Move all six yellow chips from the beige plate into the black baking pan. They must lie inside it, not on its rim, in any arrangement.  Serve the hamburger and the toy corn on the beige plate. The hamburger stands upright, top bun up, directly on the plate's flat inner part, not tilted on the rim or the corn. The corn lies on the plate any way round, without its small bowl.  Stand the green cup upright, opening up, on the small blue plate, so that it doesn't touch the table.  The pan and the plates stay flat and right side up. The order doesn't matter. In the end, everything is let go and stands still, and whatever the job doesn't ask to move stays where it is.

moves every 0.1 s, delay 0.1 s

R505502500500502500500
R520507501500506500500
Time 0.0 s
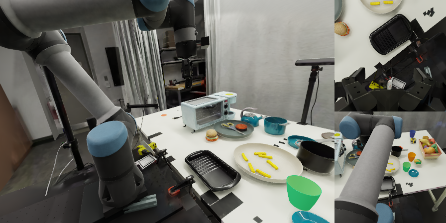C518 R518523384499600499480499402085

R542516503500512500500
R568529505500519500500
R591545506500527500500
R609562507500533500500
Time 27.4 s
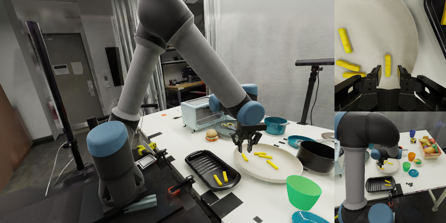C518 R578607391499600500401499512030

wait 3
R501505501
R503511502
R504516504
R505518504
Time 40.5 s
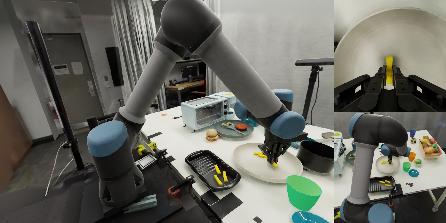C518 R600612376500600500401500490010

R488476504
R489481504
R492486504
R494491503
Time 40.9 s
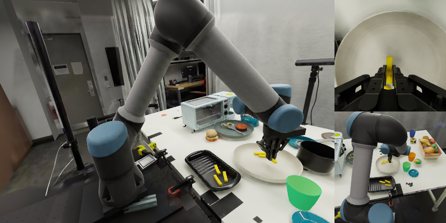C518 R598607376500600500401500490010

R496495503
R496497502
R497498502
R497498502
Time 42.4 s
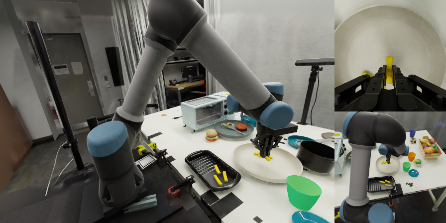C518 R588606380500600500401500484010

R401500533500479500490
R389500531500477500490
R386501526500477499490
R387502522500478499490
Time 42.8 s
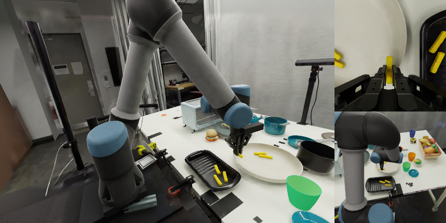C518 R562606388499600500406499465010

R405502517500481499490
R433502511500487500490
R460501506500492500490
R479500503500496500490
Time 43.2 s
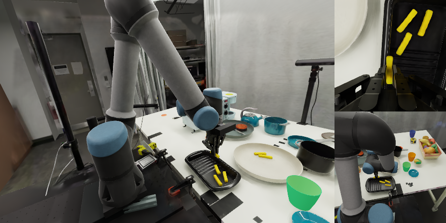C518 R540606392500600500412500452010

R490500501
R496500500
hold
hold
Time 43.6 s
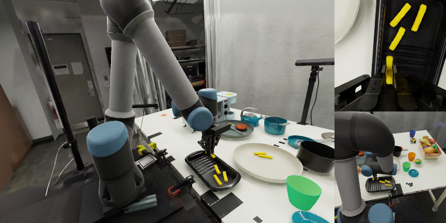C518 R538606392500600500413500451010

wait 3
R498505501
R495511502
R492516502
R490520503
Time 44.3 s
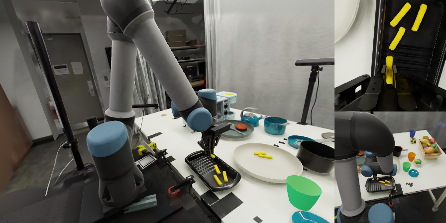C518 R537607392500600500413500450010

R490520503
R492521502
R494521501
R496521501
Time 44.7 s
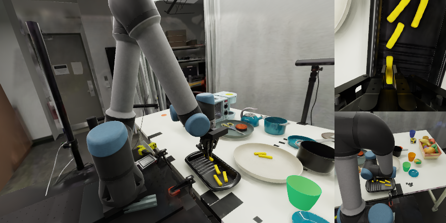C518 R535612393500600500413500450010

R497516500
R498511500
R498507500500500501520
R499505500500500501520
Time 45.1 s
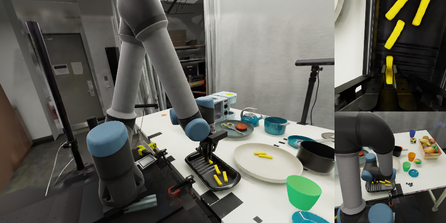C518 R535615393500600500413500450010

R499498500500500501520
R499491500500500500520
R499489500500500500513
R503485500
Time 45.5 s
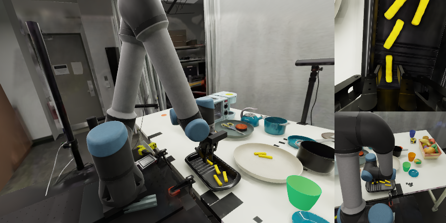C518 R535615393500600500413500450030

R506483500
R509481500
R512479500
R511481499
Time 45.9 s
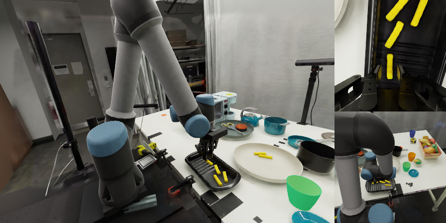C518 R536611393500600500413500450030

R509485499
R507490499
R505494499
R504496499
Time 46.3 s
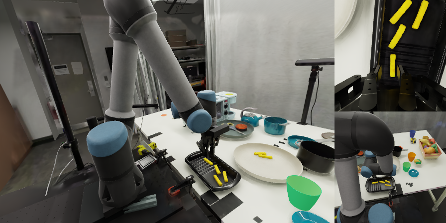C518 R537608393500600500413500450030

R503497499
R503497499
R503498499
R502499500
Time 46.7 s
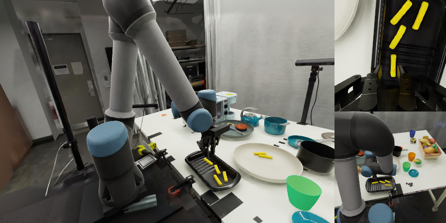C518 R538607393500600500413500450030

hold
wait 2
R505500500500499500500
R521500500500495500500
R544499500500490500500
